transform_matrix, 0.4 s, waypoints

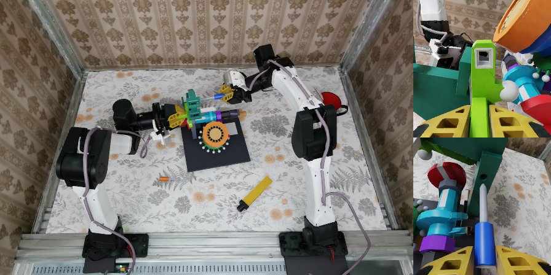R 460 -41 172, -3 88 -48, 95 18 25, 16. L 375 96 185, 19 -98 1, -20 -4 -98, 12. Camera -161 0 965, 50 2 -87, 0 -100 -2
right matrix: -0.306 0.951 -0.033 0.460 0.451 0.175 0.875 -0.041 0.839 0.253 -0.483 0.172; gripper: 0.016
left matrix: -0.961 -0.203 0.187 0.375 -0.181 -0.044 -0.982 0.096 0.208 -0.978 0.006 0.185; gripper: 0.012

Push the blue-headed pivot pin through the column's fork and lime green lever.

right matrix: -0.306 0.951 -0.033 0.460 0.451 0.175 0.875 -0.041 0.839 0.253 -0.482 0.172; gripper: 0.000
left matrix: -0.964 -0.189 0.187 0.383 -0.181 -0.046 -0.982 0.098 0.194 -0.981 0.010 0.184; gripper: 0.000
